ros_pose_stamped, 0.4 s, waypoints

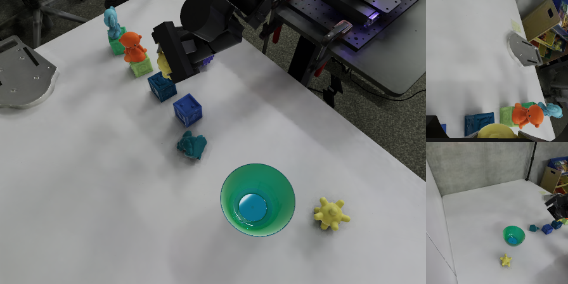R 547 -142 157, 60 -58 -54, -17 -76 63, 49. Camera 756 258 627, -29 -34 -89, -75 66 -1
pose: {position: {x: 0.5468, y: -0.1420, z: 0.1566}, orientation: {x: 0.877, y: 0.034, z: 0.331, w: 0.346}}
gripper: {position: 0.0486}

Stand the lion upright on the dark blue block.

pose: {position: {x: 0.5454, y: -0.1770, z: 0.1505}, orientation: {x: 0.859, y: -0.069, z: 0.384, w: 0.332}}
gripper: {position: 0.0434}
